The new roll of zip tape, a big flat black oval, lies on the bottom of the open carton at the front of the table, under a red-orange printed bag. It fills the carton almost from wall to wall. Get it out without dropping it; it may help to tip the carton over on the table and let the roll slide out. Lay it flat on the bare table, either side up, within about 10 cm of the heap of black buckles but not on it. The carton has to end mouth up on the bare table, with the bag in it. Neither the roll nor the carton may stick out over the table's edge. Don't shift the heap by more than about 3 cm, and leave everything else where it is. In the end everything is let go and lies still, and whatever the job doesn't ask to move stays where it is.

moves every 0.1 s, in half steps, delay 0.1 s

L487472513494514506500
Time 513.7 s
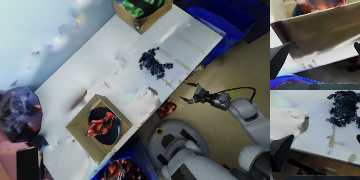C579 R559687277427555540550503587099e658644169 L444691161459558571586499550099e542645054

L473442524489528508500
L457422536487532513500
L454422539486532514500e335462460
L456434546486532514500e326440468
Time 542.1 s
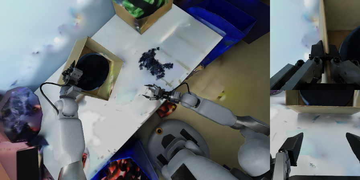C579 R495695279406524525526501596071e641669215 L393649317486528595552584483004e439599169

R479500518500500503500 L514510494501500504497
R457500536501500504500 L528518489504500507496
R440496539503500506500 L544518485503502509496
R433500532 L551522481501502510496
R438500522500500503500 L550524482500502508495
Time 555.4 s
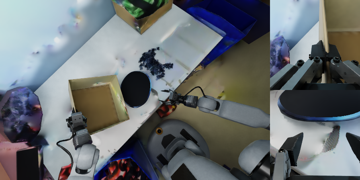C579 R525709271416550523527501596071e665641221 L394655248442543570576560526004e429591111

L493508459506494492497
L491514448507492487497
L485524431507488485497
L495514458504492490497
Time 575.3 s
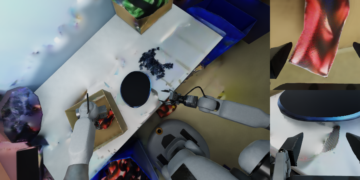C579 R525709271416550523527501596071e665641221 L406705219474592471541483411097e441589170

L529406533
L534402526e510448490
L541402505e507440476
L547406491
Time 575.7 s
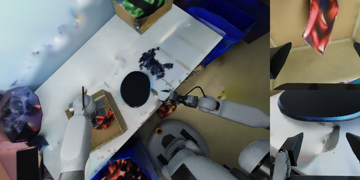C579 R525709271416550523527501596071e665641221 L411688224475592471542483411097e443580170

L548410478
L553412474
L534448483
L516484496e510478496
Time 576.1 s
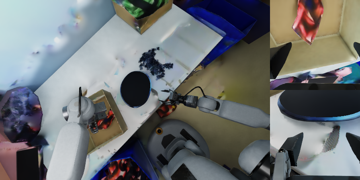C579 R525709271416550523527501596071e665641221 L420668220475592471542483411097e445566163

L507506499e507494504
hold
hold
hold
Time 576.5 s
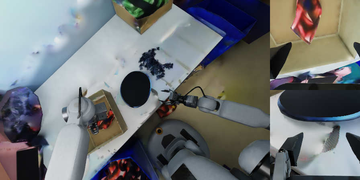C579 R525709271416550523527501596071e665641221 L421667220475592471542483411097e446564162

L504502501
hold
hold
hold
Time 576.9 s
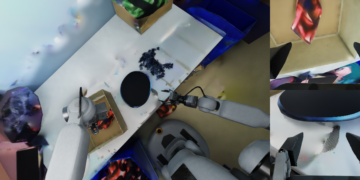C579 R525709271416550523527501596071e665641221 L421667220475592471541483410097e446564162

hold
hold
hold
hold
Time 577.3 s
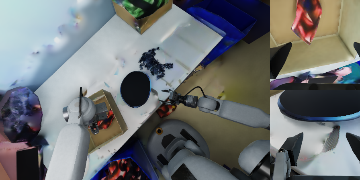C579 R525709271416550523527501596071e665641221 L421667220475592471541483410097e446564162

hold
hold
hold
hold
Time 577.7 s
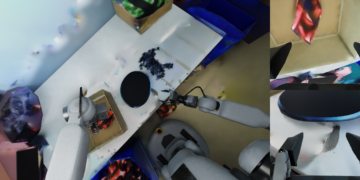C579 R525709271416550523527501596071e665641221 L421667220475592471541483410097e446564162

done
